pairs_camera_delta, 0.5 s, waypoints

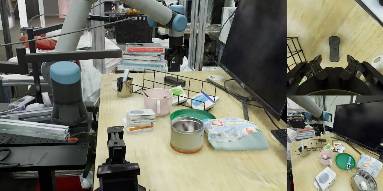R 168 -165 1701, 0 93 37, 75 -25 61, 79. Camera 586, 0 -93 -37

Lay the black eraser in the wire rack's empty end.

position x=-1 y=+38 z=+16 rotation rx=-0.1 ry=-0.1 rz=+0.1 grip=-1
